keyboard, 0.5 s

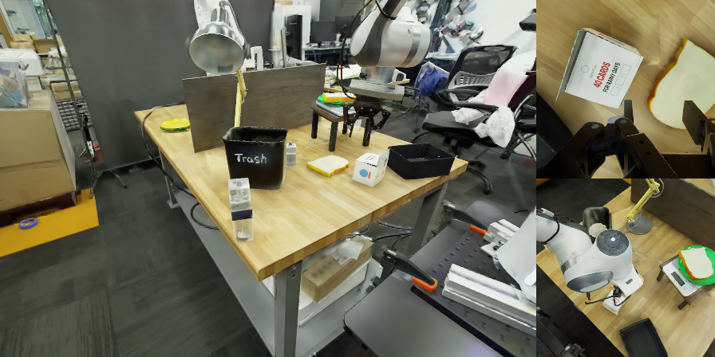R 284 303 804, -9 99 4, -93 -10 37, 50. Camera 445, -1 49 87, 100 2 0

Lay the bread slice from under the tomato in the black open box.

> a47 f24 w37 q37 l3 x1
